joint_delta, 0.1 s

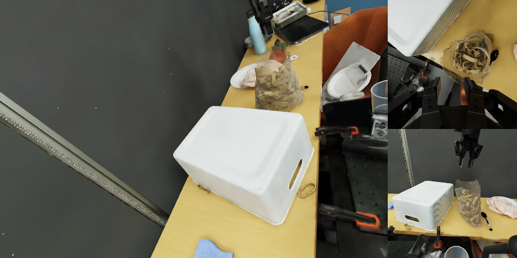R joints -213 -76 80 -88 -88 -70, 557 -184 356, -7 9 -99, 60 -79 -12, 37. Camera 295 380 577, 70 -43 -57, -71 -52 -48

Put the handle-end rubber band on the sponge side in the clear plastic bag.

R500500479522499501541
